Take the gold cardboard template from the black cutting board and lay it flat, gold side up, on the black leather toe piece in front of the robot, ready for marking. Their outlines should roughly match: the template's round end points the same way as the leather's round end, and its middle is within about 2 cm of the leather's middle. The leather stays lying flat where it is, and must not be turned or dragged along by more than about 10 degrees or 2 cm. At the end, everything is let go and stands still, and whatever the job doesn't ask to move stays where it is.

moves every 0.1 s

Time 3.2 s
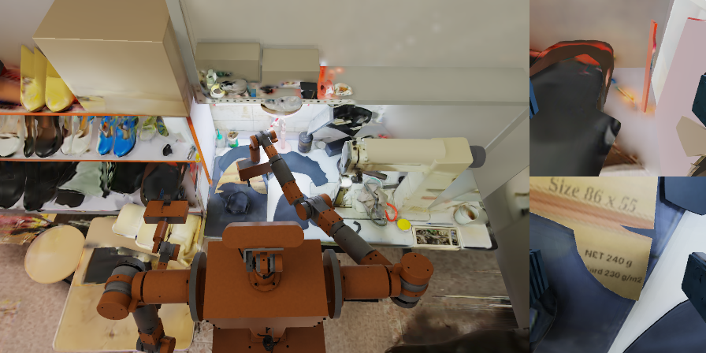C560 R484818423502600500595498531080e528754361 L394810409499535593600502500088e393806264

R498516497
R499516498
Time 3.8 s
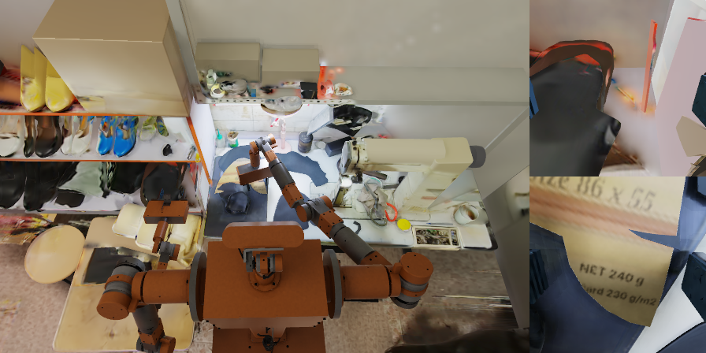C560 R483825422501600499595499530080e528756360 L394810409499535593600502500088e393806264

R500504500
R500503500
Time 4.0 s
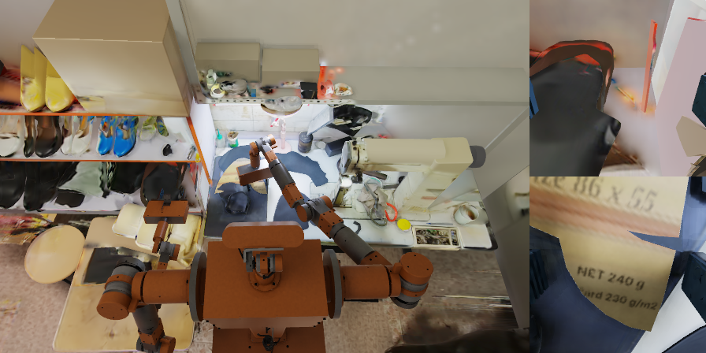C560 R483827422501600499595499530080e528756360 L394810409499535593600502500088e393806264

R500503500
R499502500500501500474
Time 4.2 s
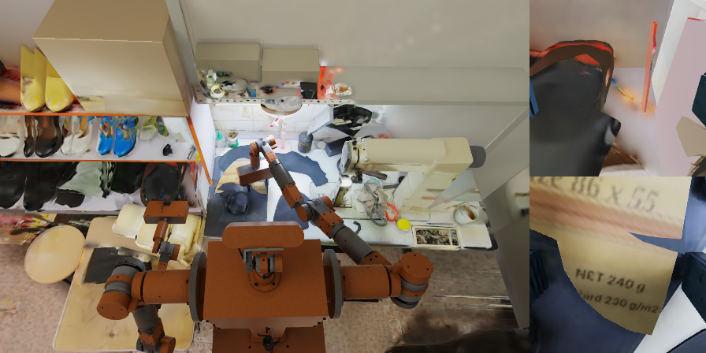C560 R483827422501600499595499530080e528756360 L394810409499535593600502500088e393806264

R500500500500501500474
R500499500500500500483
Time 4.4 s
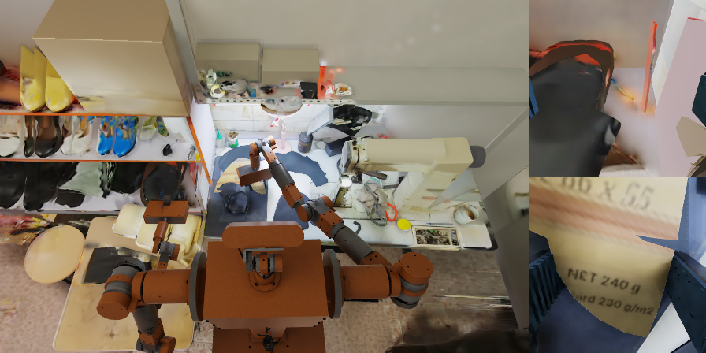C560 R483828422502600499595499530060e528756360 L394810409499535593600502500088e393806264

R499499500500500500493
R500499500500500500494
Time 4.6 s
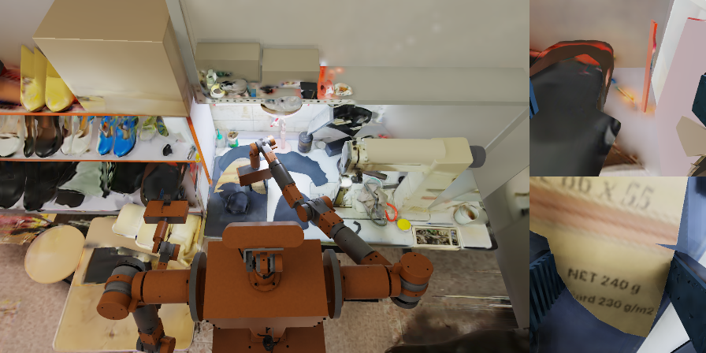C560 R483828422502600499595499530059e528756360 L394810409499535593600502500088e393806264

R500500500500500500495
R500500500500500500495
R500500500500500500504
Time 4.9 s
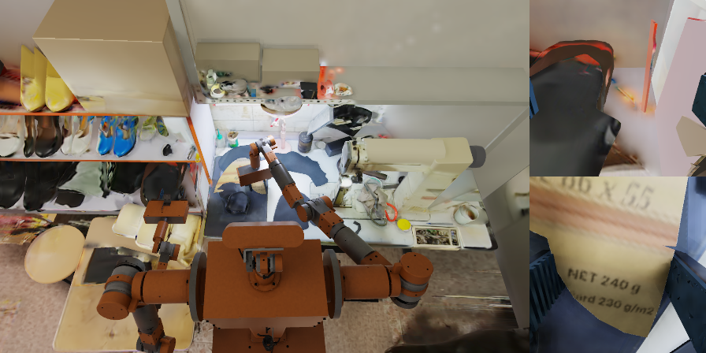C560 R483828422502600499595499530059e528756360 L394810409499535593600502500088e393806264

hold
hold
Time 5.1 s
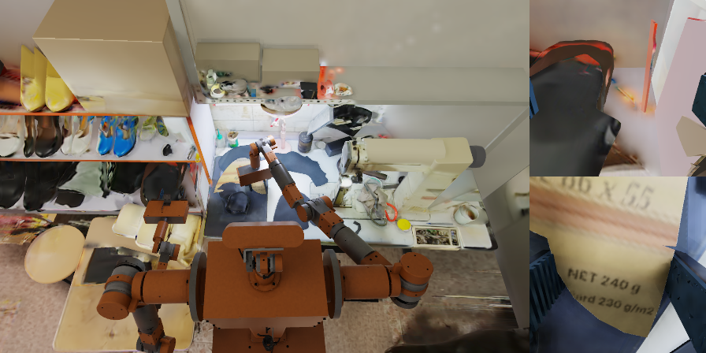C560 R483828422502600499595499530059e528756360 L394810409499535593600502500088e393806264

hold
R499498500500499500500
R499497500500497500500
R499497500501496500500
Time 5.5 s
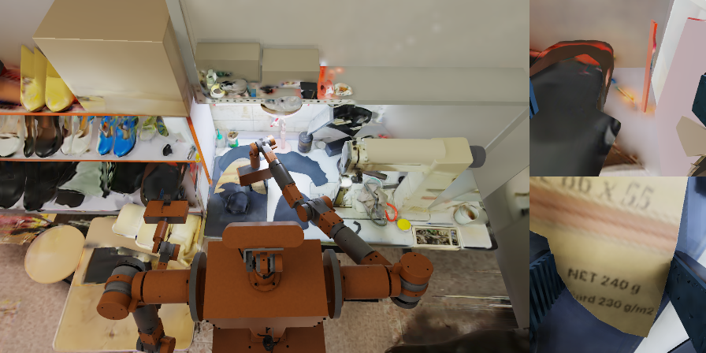C560 R483827422502600499595499531059e528756360 L394810409499535593600502500088e393806264

R499498500500496500500
R499494500
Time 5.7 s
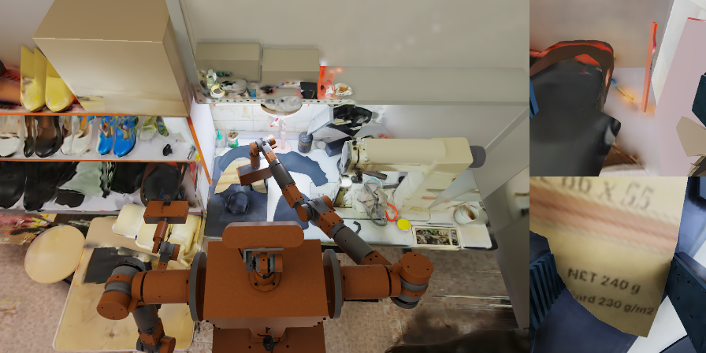C560 R484827422502600499594498534059e528756360 L394810409499535593600502500088e393806264

R500488501
R500478501
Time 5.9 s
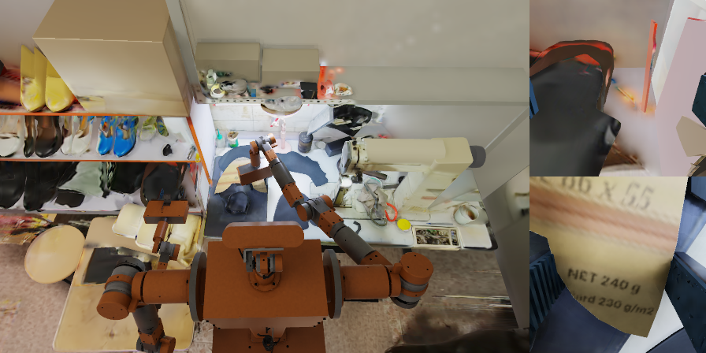C560 R485824423503600499594498534059e528755360 L394810409499535593600502500088e393806264

R501471500
R506469498
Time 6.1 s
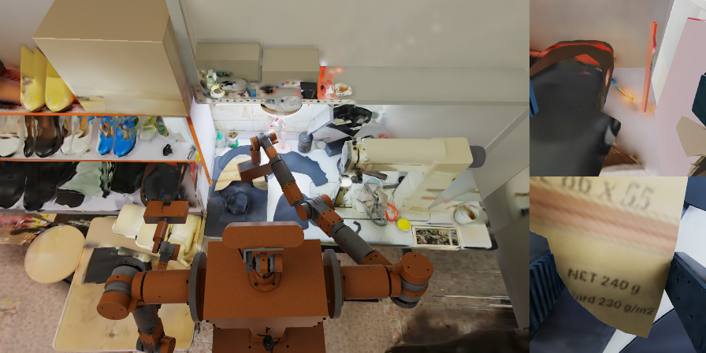C560 R485819423503600499594498533059e528755360 L394810409499535593600502500088e393806264

R510469496
R510476497
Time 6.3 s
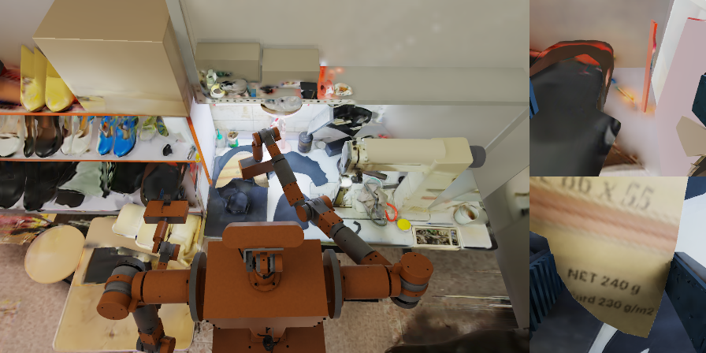C560 R487811422502600499594498534059e528756360 L394810409499535593600502500088e393806264

R508485497
R505493498
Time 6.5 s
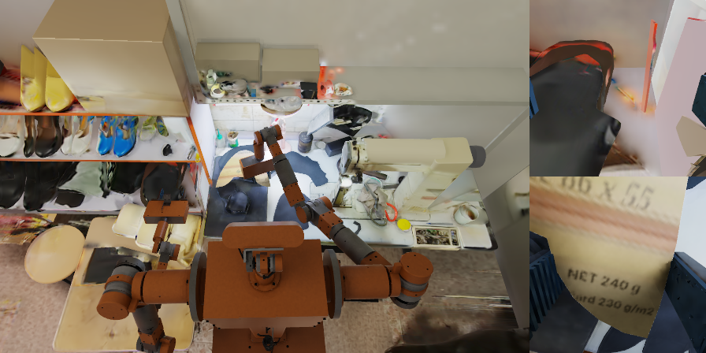C560 R488808421502600499594499534059e528757359 L394810409499535593600502500088e393806264

R501498500e504503502
Re504502502
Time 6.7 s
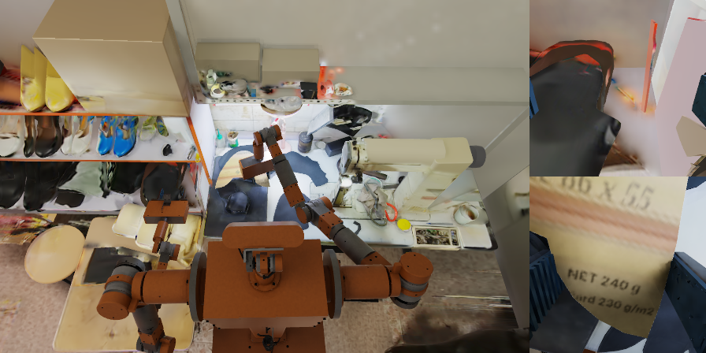C560 R487808420501600499594499535059e528757359 L394810409499535593600502500088e393806264

hold
hold
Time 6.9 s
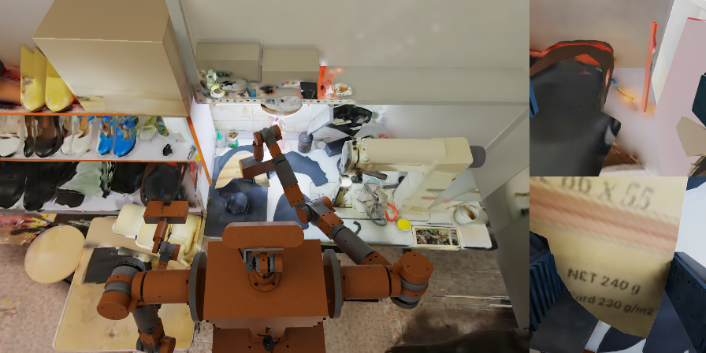C560 R488808420502600499594499535059e528757359 L394810409499535593600502500088e393806264

hold
hold
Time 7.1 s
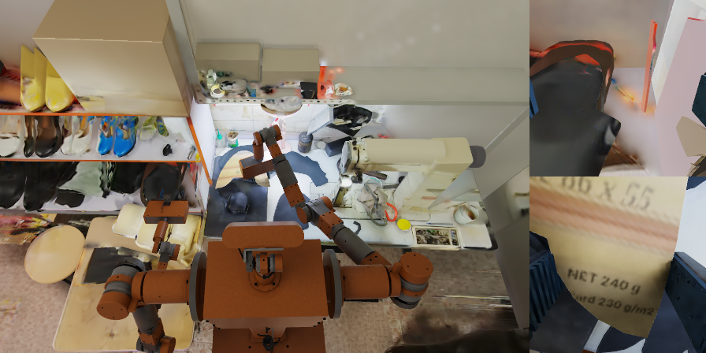C560 R488808420502600500594498535059e528758359 L394810409499535593600502500088e393806264

hold
R507500495
R514500491
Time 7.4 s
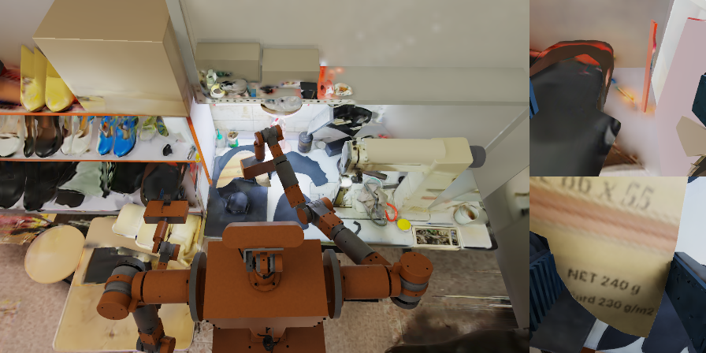C560 R489807420502600499594499534059e529758359 L394810409499535593600502500088e393806264

R523501485500498500500
R529501481
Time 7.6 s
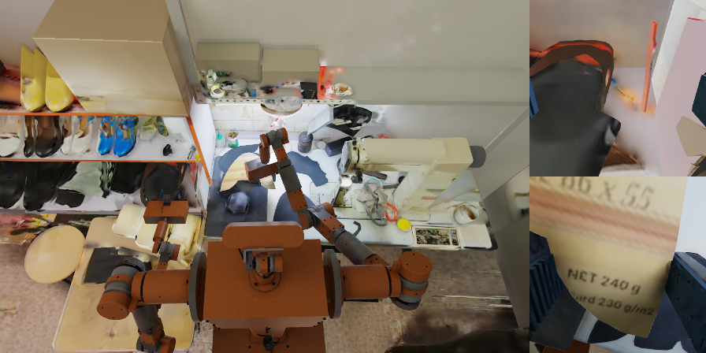C560 R495807416501600499593499536059e531765355 L394810409499535593600502500088e393806264

R538502475501498500500
R546502471501497500500
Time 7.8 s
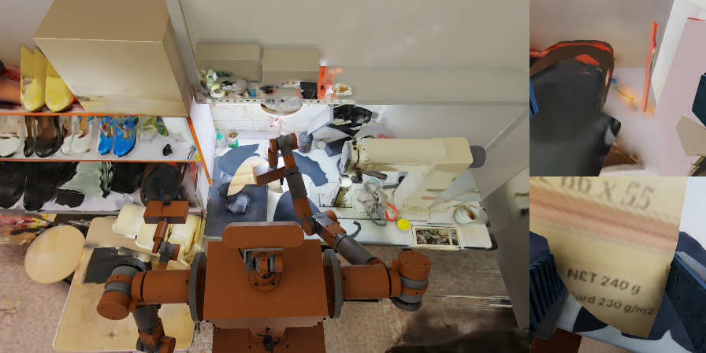C560 R504807410502600500593498537059e535773352 L394810409499535593600502500088e393806264

R551503467500497500500e535539485
R554502466500497500500e539536487
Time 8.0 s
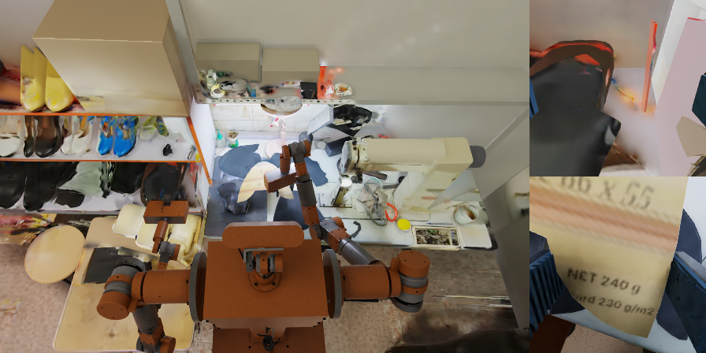C560 R515807403501600500592499540059e542780349 L394810409499535593600502500088e393806264

R556502466500497499500
R555503465500497500500
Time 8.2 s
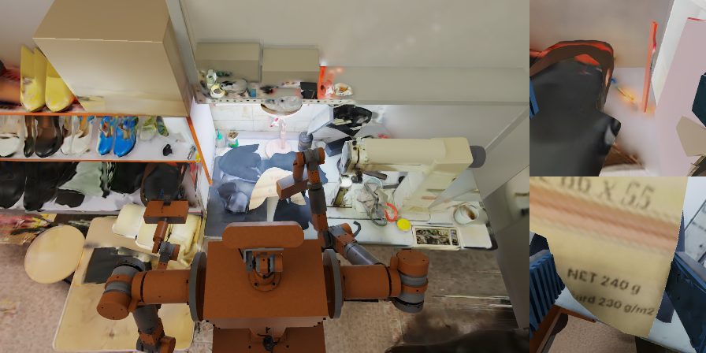C560 R526807396502600500591499542059e550787346 L394810409499535593600502500088e393806264

R554508466500497500500
R554514467500498499500
